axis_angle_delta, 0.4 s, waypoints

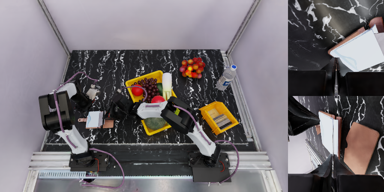R 228 246 44, 22 79 -57, 3 -59 -80, 0. L 257 363 15, 1 -18 -98, -55 -82 15, 0. Camera -172 14 963, 50 1 -86, 0 -100 -1

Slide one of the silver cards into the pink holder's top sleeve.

right position: 0.5 0.2 -0.1; rotation: 0.39 0.52 -0.76 0.7; gripper: 0.0
left position: 0.0 0.0 0.0; rotation: 0.13 0.84 0.53 0.7
